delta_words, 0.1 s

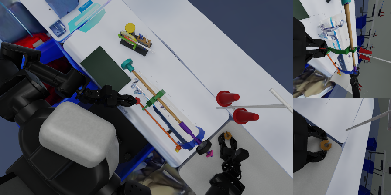R 485 1093 -156, 26 71 66, 93 0 -37, 45. L -62 939 43, 86 50 -7, 4 -22 -97, 0. Camera 1104, 0 100 7, 100 0 0

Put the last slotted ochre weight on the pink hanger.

R up 11 tipaway 0 close 45 L right 0
